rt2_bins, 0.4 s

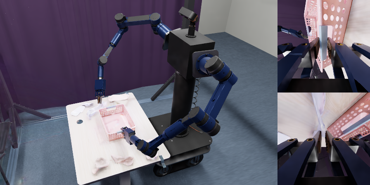R 584 -210 88, 24 62 -75, -71 64 30, 8. L 499 157 76, 9 -89 -45, -1 45 -89, 17. Camera 774 1242 1159, -28 -78 -56, -94 34 0

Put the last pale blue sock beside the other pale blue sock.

0 133 121 122 126 129 128 255 128 128 128 128 128 128 214
